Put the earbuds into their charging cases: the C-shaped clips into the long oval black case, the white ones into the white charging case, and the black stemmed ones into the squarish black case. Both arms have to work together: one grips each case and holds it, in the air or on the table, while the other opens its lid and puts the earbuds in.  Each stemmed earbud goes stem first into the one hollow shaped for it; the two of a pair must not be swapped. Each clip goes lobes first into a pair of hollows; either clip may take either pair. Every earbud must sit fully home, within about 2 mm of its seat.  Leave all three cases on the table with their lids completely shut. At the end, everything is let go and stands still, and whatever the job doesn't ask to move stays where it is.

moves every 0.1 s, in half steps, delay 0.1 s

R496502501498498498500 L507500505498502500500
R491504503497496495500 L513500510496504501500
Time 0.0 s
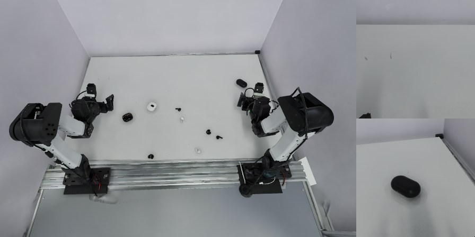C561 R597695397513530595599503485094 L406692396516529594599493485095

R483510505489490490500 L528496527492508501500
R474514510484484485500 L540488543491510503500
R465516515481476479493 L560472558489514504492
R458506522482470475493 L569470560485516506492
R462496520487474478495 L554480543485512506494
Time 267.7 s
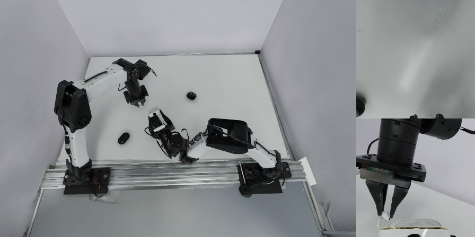C561 R476677359457487589589477540054 L453688381501600502590498544017

L522380475540480518500
L550388453540488518500
L553408448534494514500
L533426461531492511500
L512440478527490508500
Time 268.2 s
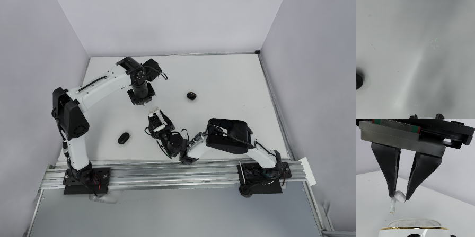C561 R476677359457487589589477540054 L465675371493598517590499545017

L499444494525488506500
L498446500522492502500
L500452500520494499500
L502456500518496499500
L502458500518496499500
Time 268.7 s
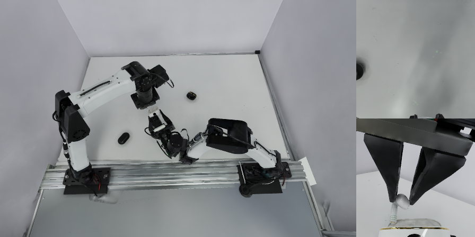C561 R476677359457487589589477540054 L467674368489597521588500548017

L502460500518498499500
L500460502518498499500
L497466504516498499500
L495470505516496499500
L495470507514498498500
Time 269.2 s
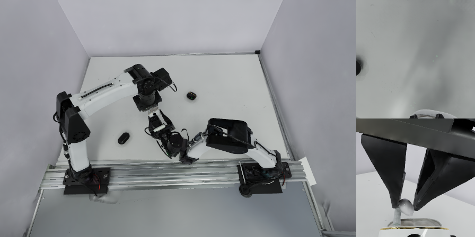C561 R476677359457487589589477540054 L469673366488596524588499548017

L493472507512498498500
L494472509513498496500
L494472509513498496500
L494472509513498496500
L495472507511500496500
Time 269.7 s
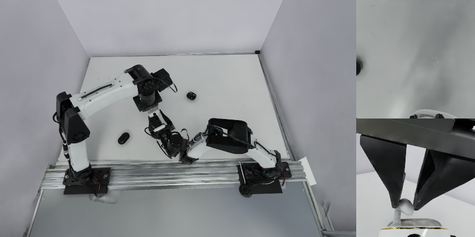C561 R476677359457487589589477540054 L468673366488596525587499549017

L494472509511500498500
L494480509508500499500
L495490507
L499498506
hold
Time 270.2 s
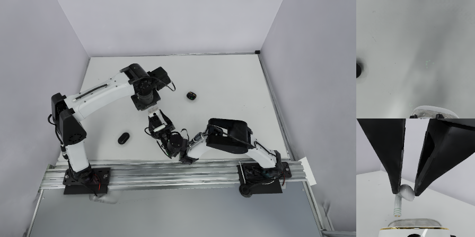C561 R476677359457487589589477540054 L467670367489595529587496549017

hold
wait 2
L506500503
L507500505502498500500
L510502502
L509508497
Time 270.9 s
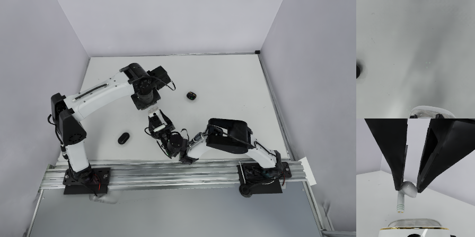C561 R476677359457487589589477540054 L468668367490595531587494549017

L508516491
L510520487
L508522487
L506524489
L504524488
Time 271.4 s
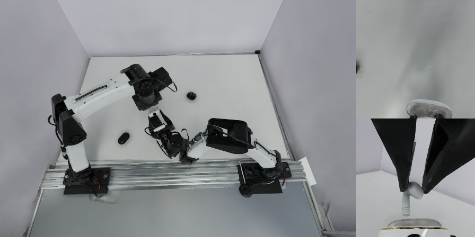C561 R476677359457487589589477540054 L470668366490594532587493548017

L500526490497498506500
L498528488495498505500
L496530487495498505500
L496528487495498505500
L496526487
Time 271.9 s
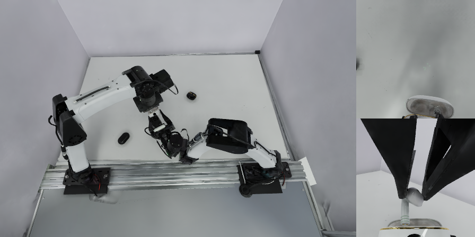C561 R476677359457487589589477540054 L470670364489595531587494548017

L494524487
L492524489
L487520490
L487514492
L485510492
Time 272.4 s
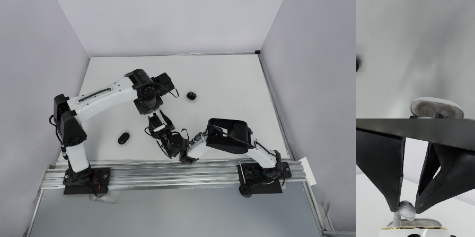C561 R476677359457487589589477540054 L470673363488595530587496548017

L485506494
L487506494
L490508496
L493510495
L495510495
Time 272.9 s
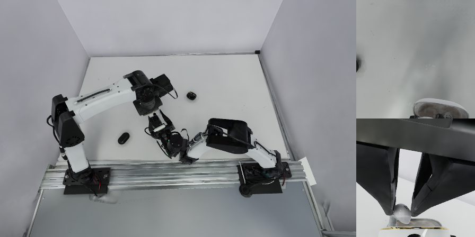C561 R476677359457487589589477540054 L469673363489595530587495548017

L496506489
L497502483
L496502485
L496500487
L498498486
L499498484
